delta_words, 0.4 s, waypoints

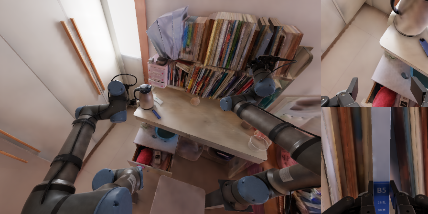R 609 375 725, 39 1 92, 91 -12 -39, 25. L -239 640 580, -9 90 43, 98 0 21, 76. Camera 941, 0 75 67, 100 0 0

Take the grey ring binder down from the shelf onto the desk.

R left 6 near 15 tipaway 0 open 13 L right 85 down 91 away 52 tipnear 2 ccw 9 tipright 1 close 1
